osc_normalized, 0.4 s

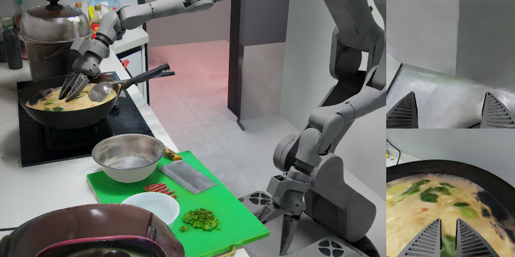R 753 -484 132, 74 27 -62, 35 -94 0, 26. L 430 232 -168, 49 0 -87, -2 -100 -2, 119. Base. Camera 1274 1048 785, -51 -74 -44, -82 57 0

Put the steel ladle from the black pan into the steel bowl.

[0.001, 0.024, -0.003, 0.007, 0.002, 0.009, 0.54, 0.000, 0.000, 0.000, 0.000, 0.000, 0.000, -0.98, 0.000, 0.000, 0.000]
